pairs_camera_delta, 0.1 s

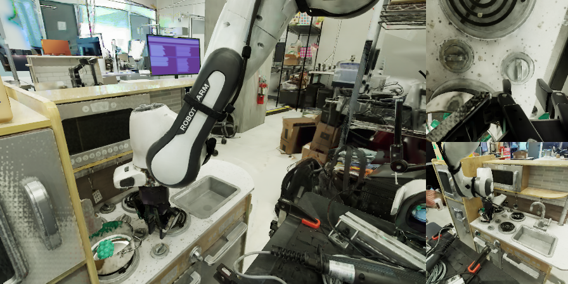R -150 242 601, -4 92 38, 91 19 -38, 30. Camera 529, 3 -93 -37

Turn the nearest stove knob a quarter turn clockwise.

position x=+1 y=+16 z=+8 rotation rx=+0.0 ry=-0.2 rz=-0.5 grip=+1
